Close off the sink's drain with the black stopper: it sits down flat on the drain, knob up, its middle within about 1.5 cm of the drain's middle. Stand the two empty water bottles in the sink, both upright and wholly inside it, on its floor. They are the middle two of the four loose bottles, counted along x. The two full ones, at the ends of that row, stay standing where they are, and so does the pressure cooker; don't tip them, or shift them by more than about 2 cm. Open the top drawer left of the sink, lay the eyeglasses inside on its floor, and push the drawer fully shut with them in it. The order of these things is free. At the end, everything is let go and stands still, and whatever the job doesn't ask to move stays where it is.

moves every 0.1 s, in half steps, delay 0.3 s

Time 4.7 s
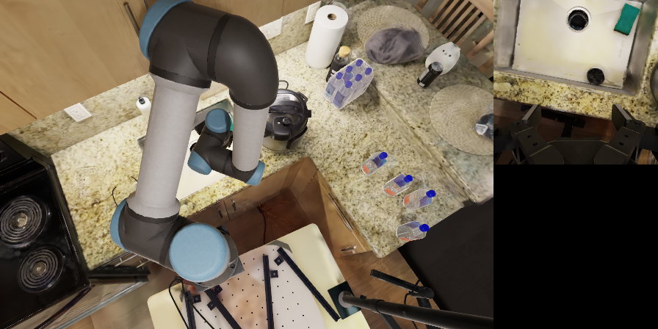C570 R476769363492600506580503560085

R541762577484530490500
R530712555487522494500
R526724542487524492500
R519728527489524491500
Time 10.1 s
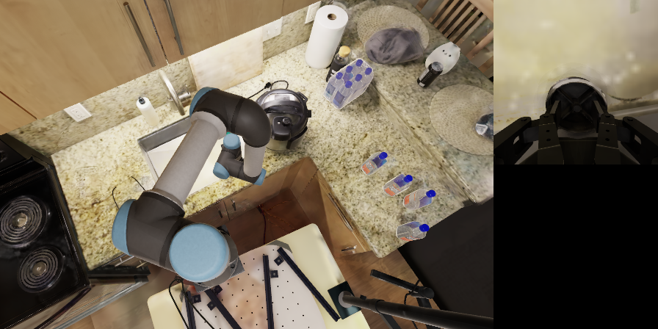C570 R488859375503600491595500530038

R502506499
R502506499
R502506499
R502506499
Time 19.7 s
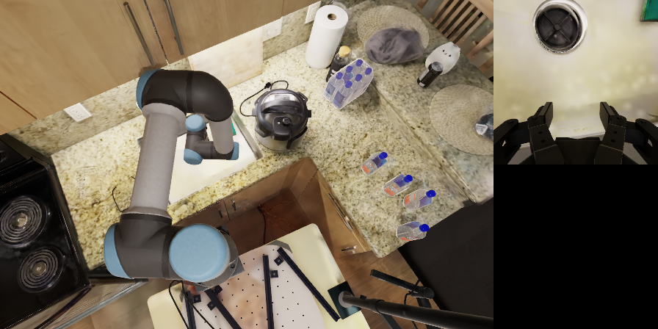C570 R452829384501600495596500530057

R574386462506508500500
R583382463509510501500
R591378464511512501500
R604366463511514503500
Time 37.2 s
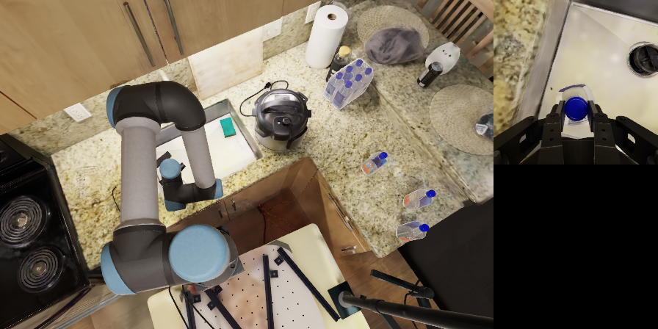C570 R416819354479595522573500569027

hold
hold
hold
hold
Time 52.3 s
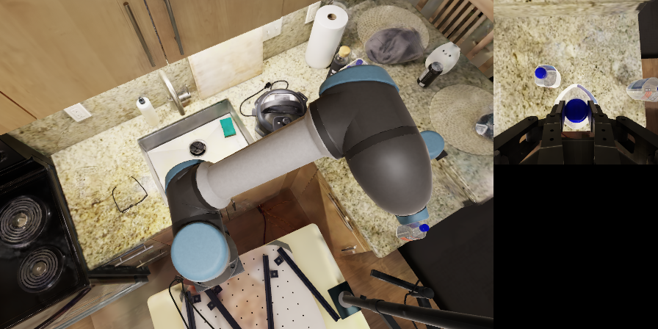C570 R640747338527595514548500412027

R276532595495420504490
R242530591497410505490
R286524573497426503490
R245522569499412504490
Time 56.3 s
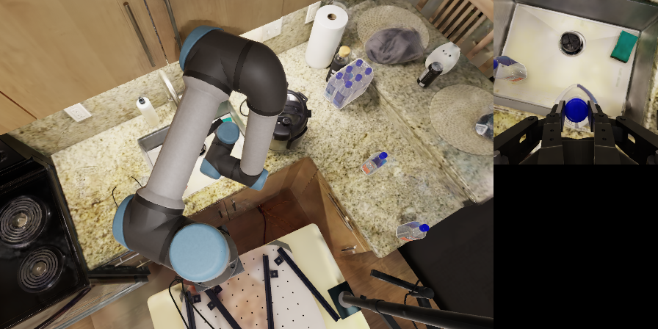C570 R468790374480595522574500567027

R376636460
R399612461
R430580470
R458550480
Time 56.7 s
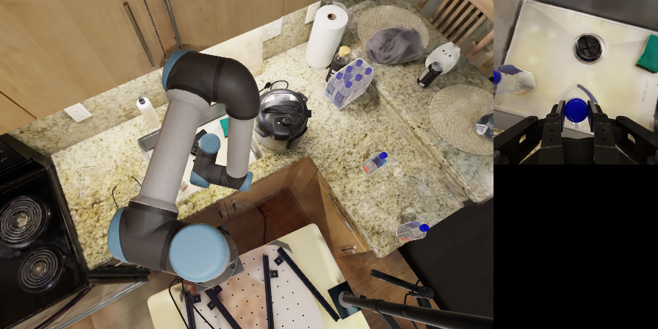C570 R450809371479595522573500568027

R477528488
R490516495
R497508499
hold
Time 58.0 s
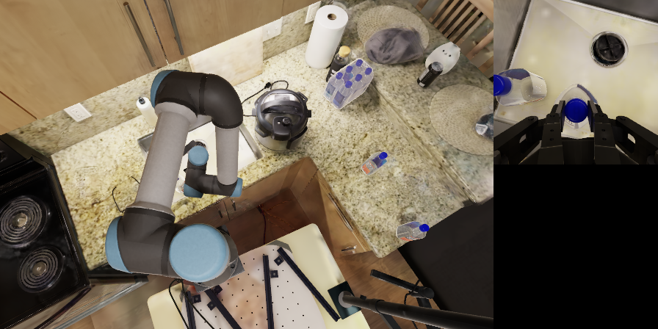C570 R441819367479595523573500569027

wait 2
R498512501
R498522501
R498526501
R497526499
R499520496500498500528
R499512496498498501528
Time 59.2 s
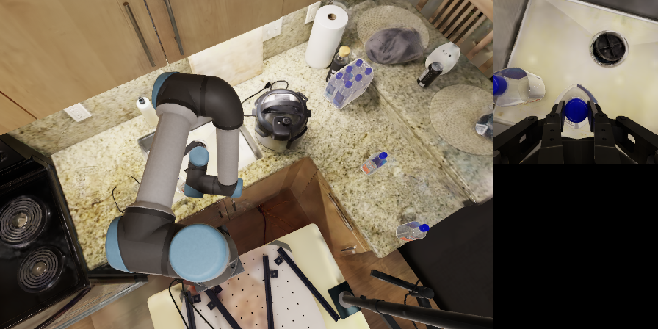C570 R441822368479595523572500569032

R497474499
R497448497
R482414476500500500515
R468388460500500500515
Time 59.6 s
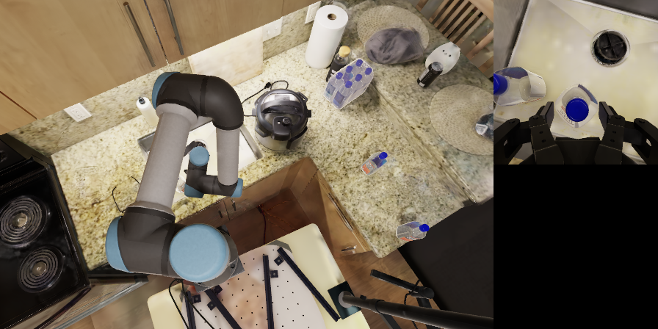C570 R441822367479595522572500569055

R454378441500500500530
R446376429502500499530
R454406443502500499519
R468436460502500499515
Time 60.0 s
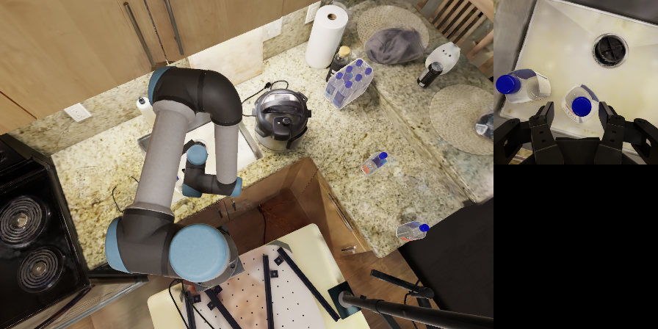C570 R439812364478595522572501569066

R482462476
R490480488
R494488496
R497494499
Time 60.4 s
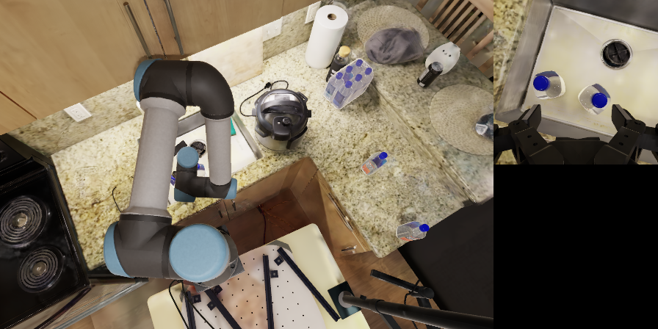C570 R434802358479595522572500569085

R498496501
hold
hold
hold
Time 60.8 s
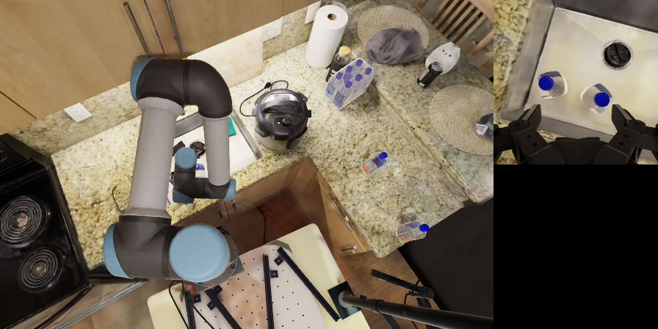C570 R433800357479595523572500569085

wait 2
R497502497
R484506488497496497500
R465512476496490493500
R440520458493484490500
R415528439491476484500
R396534418489470480500
R378538396490462476500
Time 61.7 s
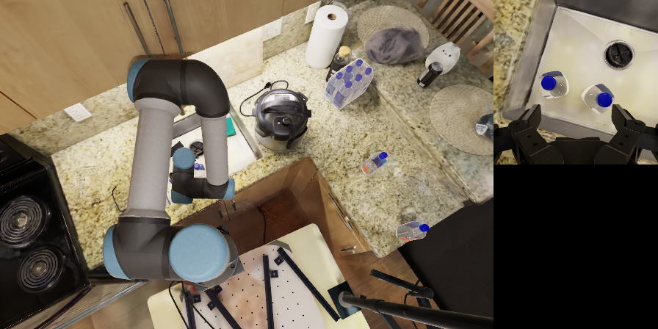C570 R430801355480596521571499571085

R367542374490456470500
R363544353493452466500
R361546335496446461500
R366544316502444460500
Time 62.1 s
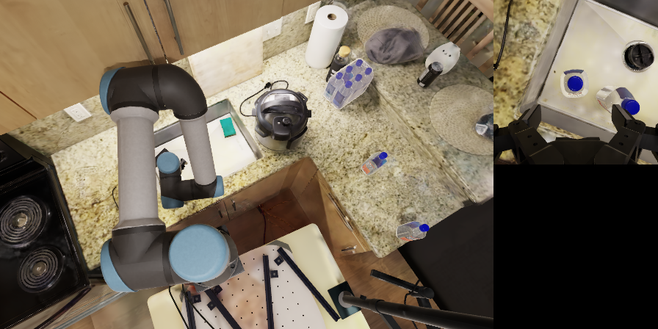C570 R417804345486598515561497579085

R374542303506440458500
R385536291511436456500
R397532285516434457500
R411526281523434459500
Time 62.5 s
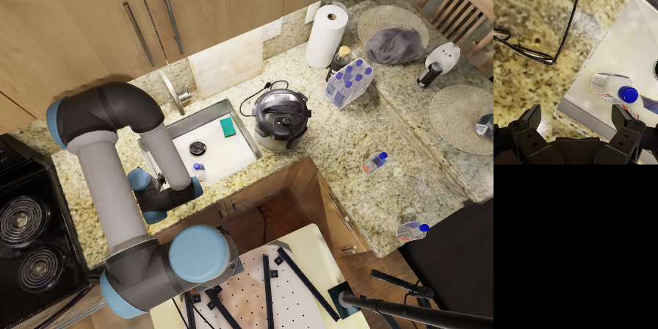C570 R400809326498599512540490591085

R426520282526432464500
R439514284531434467500
R454510290533434473500
R465506299534436476500
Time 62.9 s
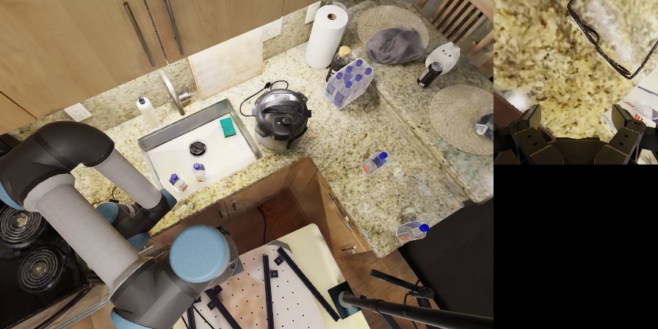C570 R388813300511597520512479597085

R476502312534440483500
R485498328532444488500
R493496347529450491500
R498496370525458494500
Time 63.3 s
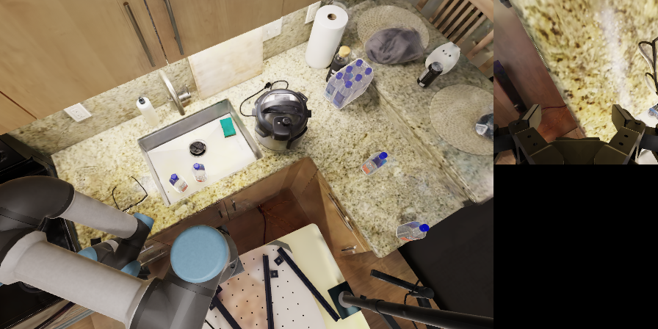C570 R382813278514593535486467593085

R502498396522466495500
R505500425516476497500
R506500452510484497500
R504502473506492498500
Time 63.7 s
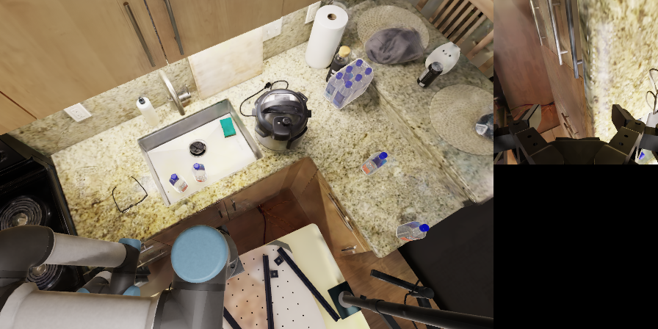C570 R380812258508586550464456582085

R504504486
R504504492
R503504497
R504504499
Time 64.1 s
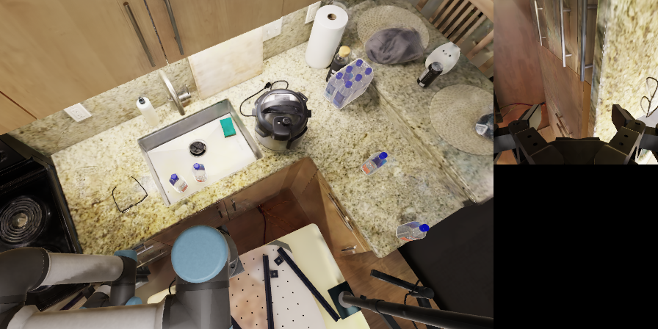C570 R380812252506584554458453578085

R502504499
hold
hold
hold
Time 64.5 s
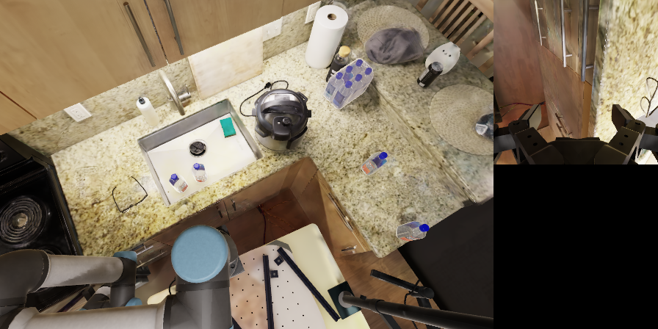C570 R380812252506584554458453578085

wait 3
R499506503503500501500
R492528509511504503500
R484558516525506505500
R474590523538510509500
R464616526552512513500
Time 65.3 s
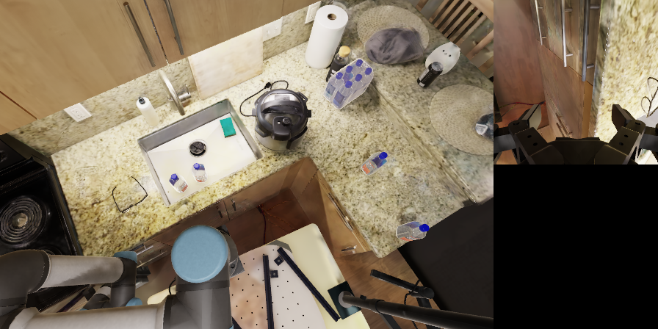C570 R381813252506584554458453578085

R460634525563512520500
R457640522569508526500
R458636513571502532500
R461624504570496536500
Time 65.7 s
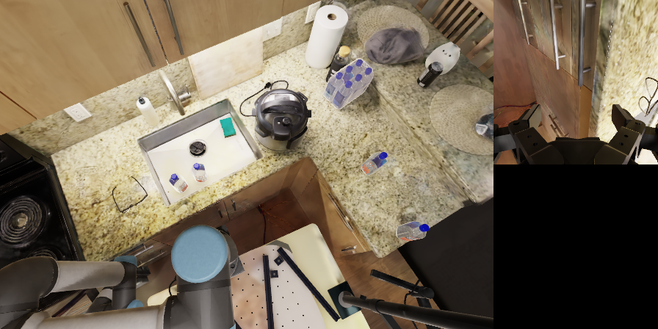C570 R378822254506576565462441572085

R467608496562492537500
R474586491553490533500
R482562491538490528500
R489538493524492517500
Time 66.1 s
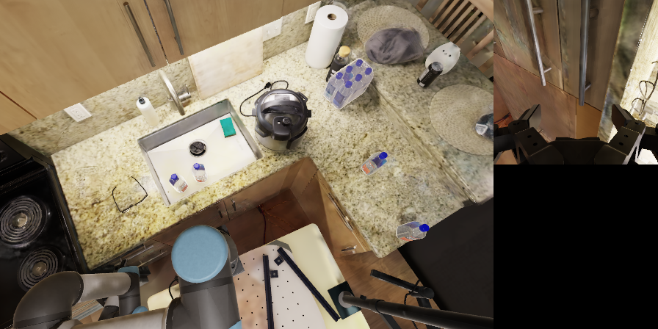C570 R372841257499551586474417549085

R494522494514496510500
R497510497508498506500
R497504499
hold
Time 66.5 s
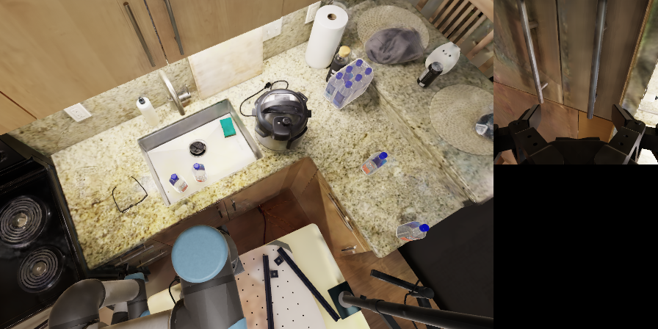C570 R370847256491537592481408535085

hold
hold
hold
hold
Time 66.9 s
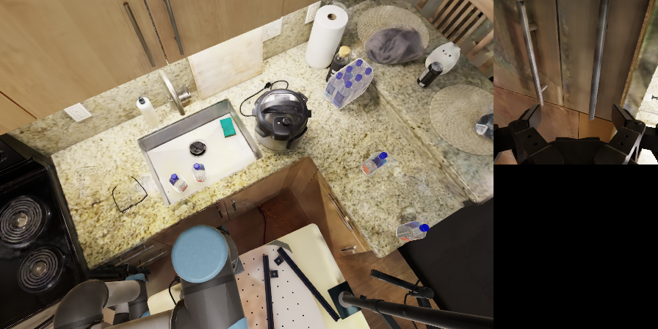C570 R370848255490535593482407533085

hold
R494504508
R489510518
R486514528
R482516535
R479518540
R478518543
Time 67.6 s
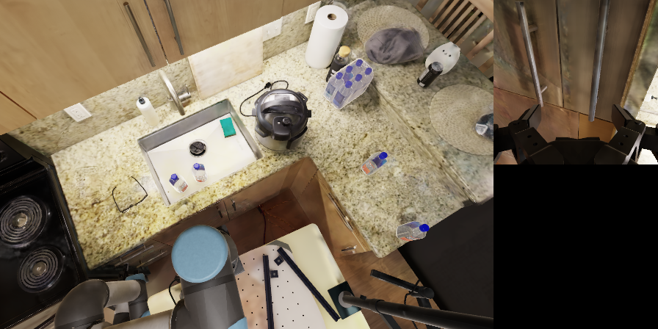C570 R369849256490535593482407533085

R478520543
R478520543
R478520543497500499500
R480520542
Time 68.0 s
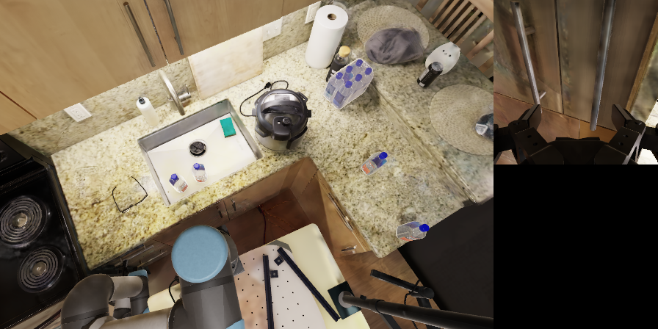C570 R367851261490535593482407533085

R480522542
R481522540
R492516520490500495500
R502510499482500489500
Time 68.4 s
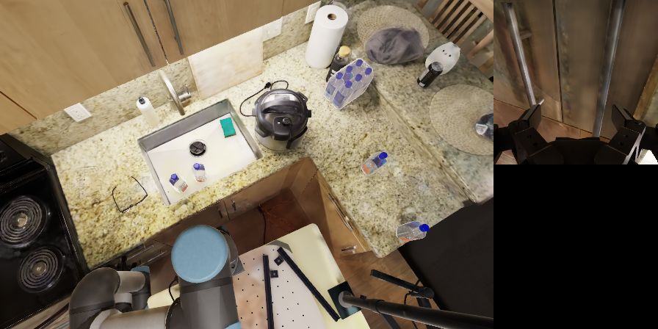C570 R364854266490535593482407533085

R511504482475500487500
R517500469474502485500
R519496462477502486500
R522496457479502488500
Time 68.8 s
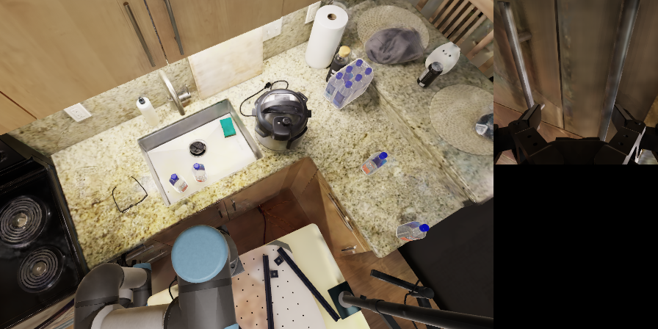C570 R364856267491540591479409537085

R523496455482502489500
R523496455482502489500
R523496455482502491500
R523496455482502491500
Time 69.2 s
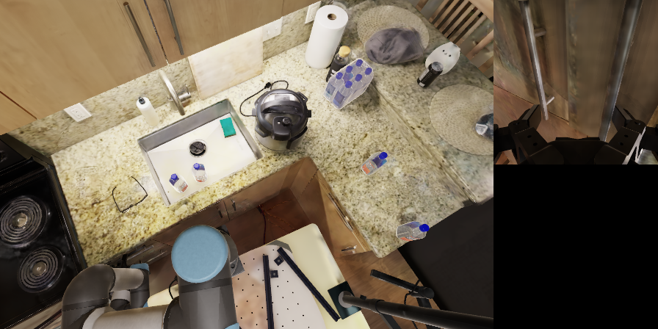C570 R365855264493547588475414545085

R522496457484502490500
R522496457484502490500
R524496457484502490500
R523496455484502490500
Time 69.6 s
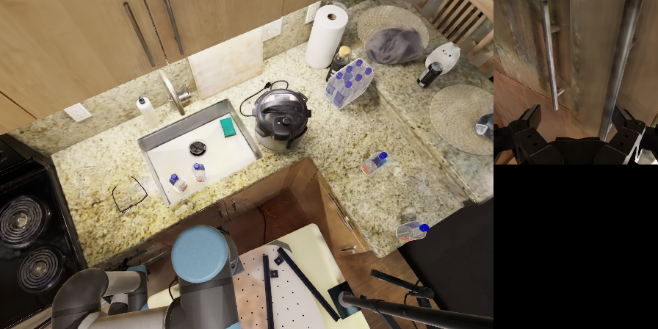C570 R369855258496554584472419551085

R523494455484502490500
R525494454484502488500
R525494454484502488500
R525494454484502488500
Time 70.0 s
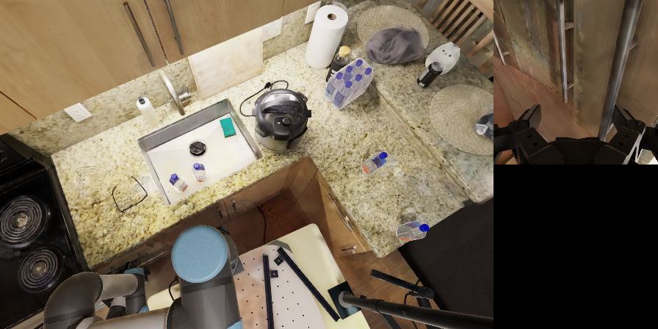C570 R371855253499559580469423556085

R523496459486502490500
R523494459484502490500
R522494457482502489500
R524494457479502488500
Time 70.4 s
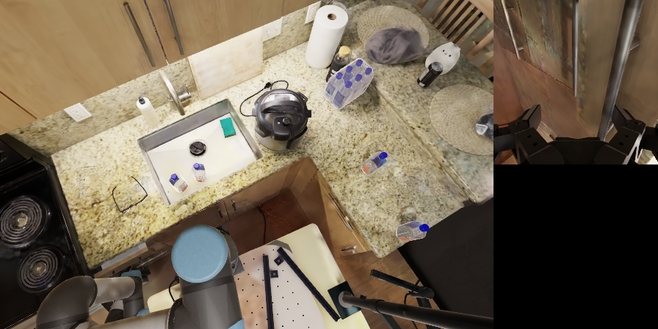C570 R374854248502564577467428561085

R523492455479502486500
R523492455479502486500
R524478457481502487500
R524464457482500489500
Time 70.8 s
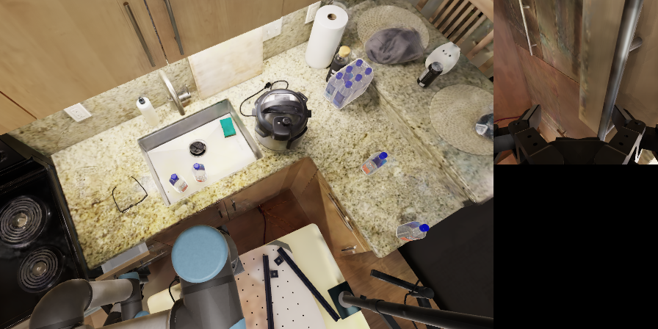C570 R377854243506569572464434566085

R519440462475498487500
R517420467466498486500
R504410486455496483500
R493404504447496479500
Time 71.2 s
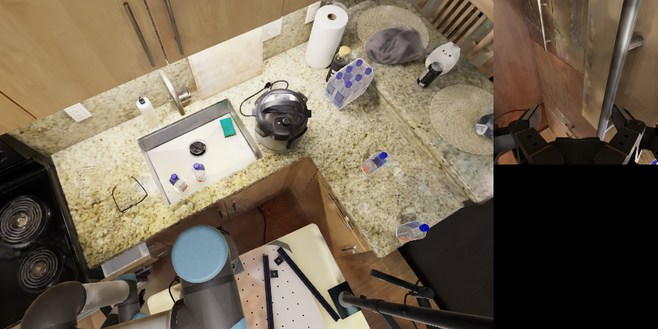C570 R380851238510574566461442571085

R479404532442498477500
R467406553441498475500
R461412563444500476500
R459418568447500479500
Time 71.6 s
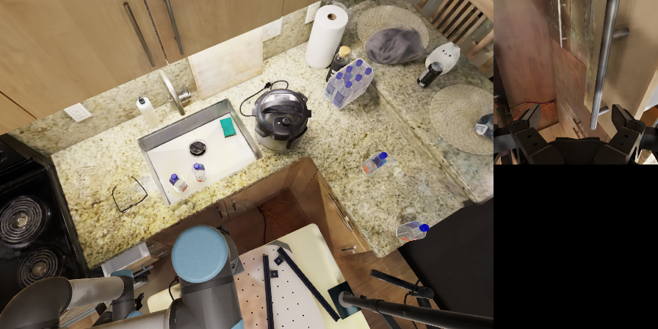C570 R381842236515583554457456579085

R468438552462500485500
R478458536474500491500
R486474521486500496500
R493484511493500498500
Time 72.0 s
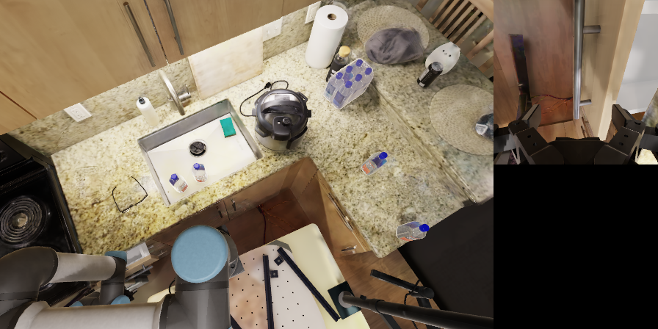C570 R376831244525592532453483587085

R496490506
R497494503
R497496503
hold
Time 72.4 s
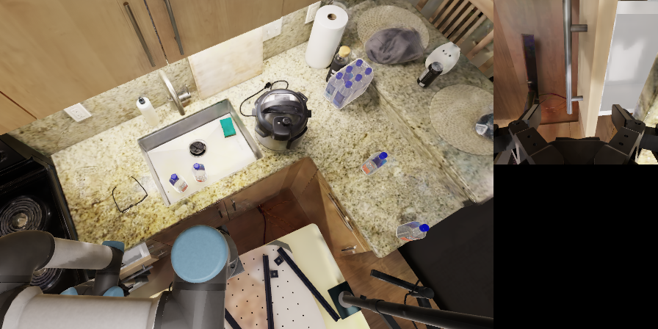C570 R375828246527593526452489587085

hold
hold
hold
hold
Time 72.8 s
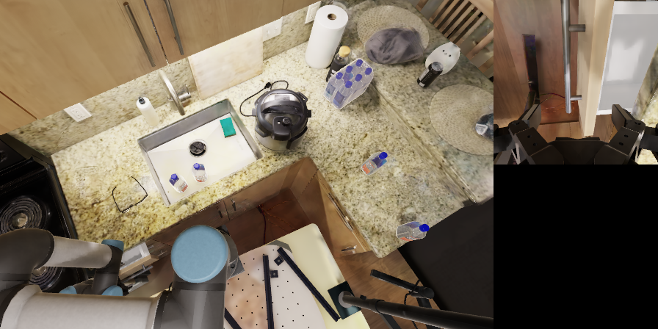C570 R375828247527593526452490587085

R500512500497500499500
R500524500495500497500
R502536499492500494500
R502546499490500495500
R502550499487500494500
R502552499487500494500
R502554499487500494500
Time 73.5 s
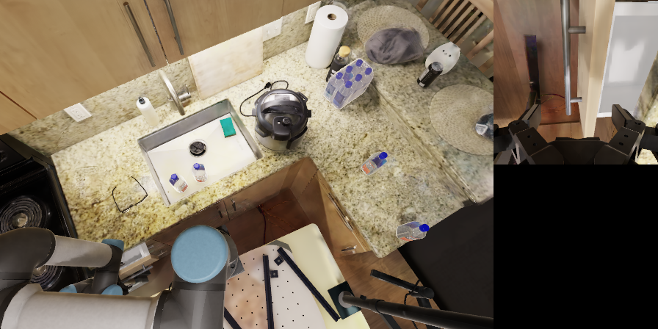C570 R374830247528593524452492588085

R502548499489500493500
R509536489492500496500
R514524479
R522514470
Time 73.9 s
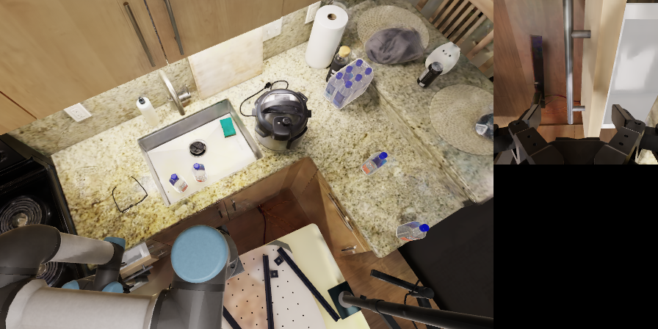C570 R374836247530593519452497588085

R524510463
R526506458
R530506455
R530506455
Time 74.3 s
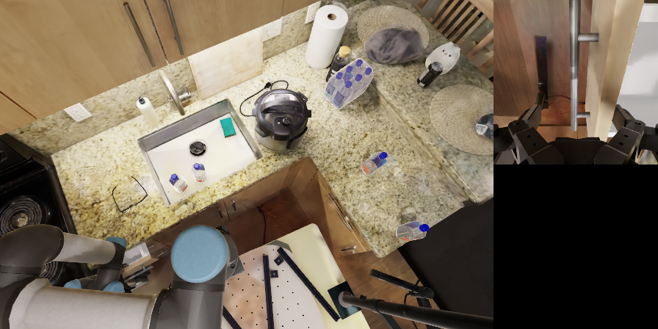C570 R375838245531594517452499588085

R530506455
R530506455
R532504454
R531504452
